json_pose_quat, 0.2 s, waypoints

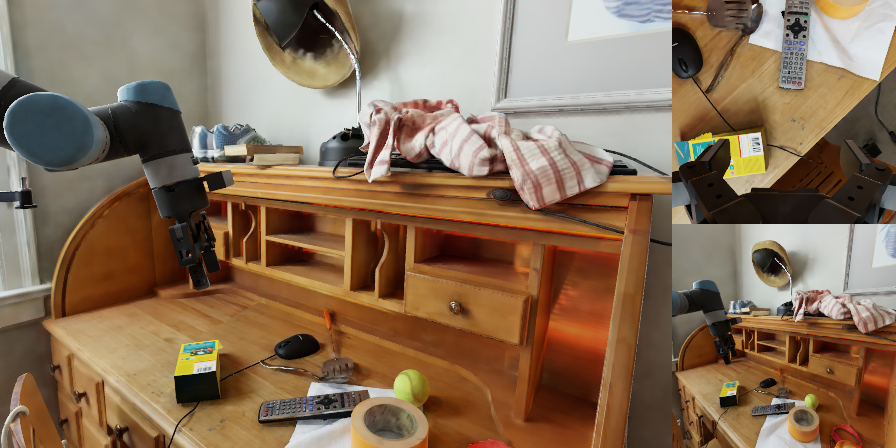R 495 -124 251, 18 -19 -96, -70 -71 1, 85. Camera 153 -654 442, 78 61 -17, 62 -79 1
{"arm": {"position": [0.495, -0.124, 0.251], "rotation": [0.054, 0.917, -0.376, 0.121], "gripper": 0.085}}

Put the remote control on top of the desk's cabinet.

{"arm": {"position": [0.536, -0.164, 0.205], "rotation": [0.071, 0.907, -0.382, 0.162]}}
